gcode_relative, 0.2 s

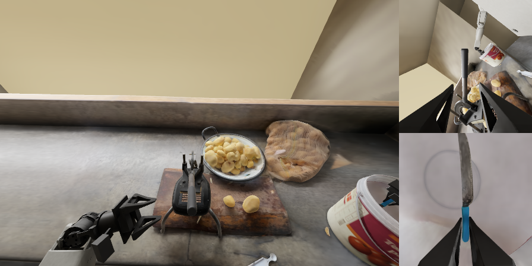R 412 -788 219, 2 4 -100, 94 33 3, 14. L 310 188 404, 16 -97 21, -53 -26 -81, 51. Base. Camera 155 62 810, 79 -1 -62, 0 -100 1

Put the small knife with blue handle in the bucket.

T1 G91 G1 X1.1 Y0.9 Z-55.9 A0.3 B-0.1 C-0.1 S0.0
T2 G91 G1 X0.0 Y0.0 Z0.0 A0.0 B0.0 C0.0 S52.3
